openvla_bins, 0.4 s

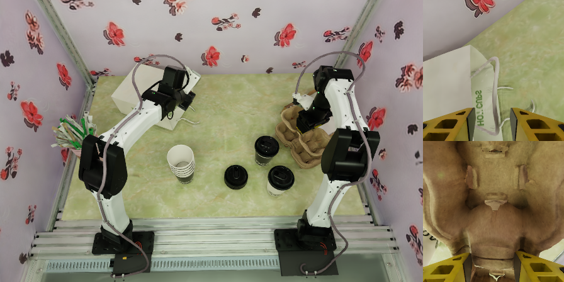R 345 -43 955, -3 54 84, 89 -36 27, 34. L -97 -179 983, 19 -30 93, 82 57 2, 30. Camera 965, 0 -51 -86

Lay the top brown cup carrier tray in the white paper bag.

128 127 127 129 128 128 88 130 127 135 131 126 125 83
